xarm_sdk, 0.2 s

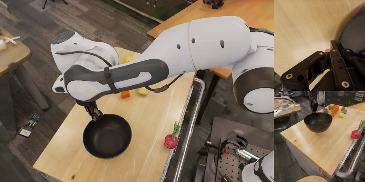R 655 80 101, -18 12 -98, -85 48 22, 5. Camera 371 396 817, 22 -56 -80, -93 -36 0
arm.set_servo_cartesian([655.4, 80.5, 101.5, 167.3, 0.8, -119.6])
arm.set_gripper_position(48)

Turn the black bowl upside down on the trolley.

arm.set_servo_cartesian([654.6, 80.5, 113.5, 166.0, 0.2, -120.1])
arm.set_gripper_position(0)
